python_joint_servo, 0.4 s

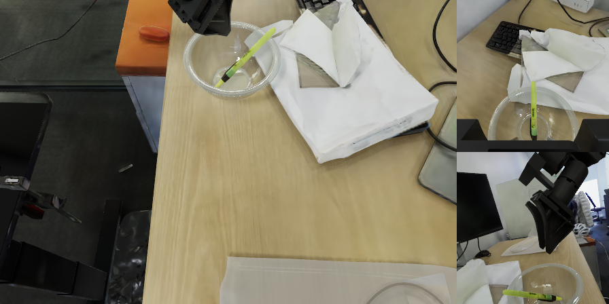R joints 21 111 76 -7 -5 -4, 467 188 162, 67 35 -66, 46 -89 0, 36. Camera 451 -234 542, 4 45 -89, 100 -7 0
arm.servo_j([0.359, 1.934, 1.327, -0.115, -0.090, -0.078])
arm.gripper.move(0.036)

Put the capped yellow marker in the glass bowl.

arm.servo_j([0.353, 1.924, 1.331, -0.159, -0.099, -0.089])
